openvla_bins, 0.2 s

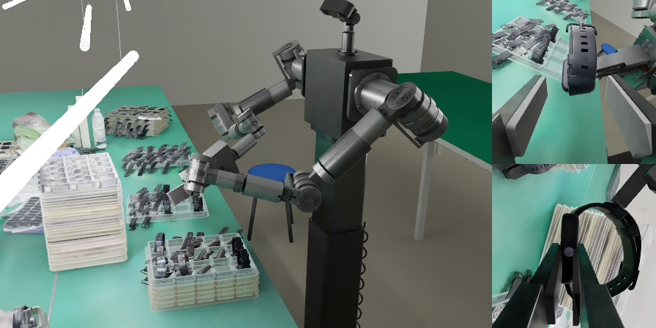R -166 71 1867, -71 61 -35, -28 -70 -65, 6. L -179 73 1788, -13 3 99, 86 -50 13, 39. Camera 903, 0 -94 -34

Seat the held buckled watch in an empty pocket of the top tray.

128 128 128 128 128 128 0 128 127 131 123 126 127 120
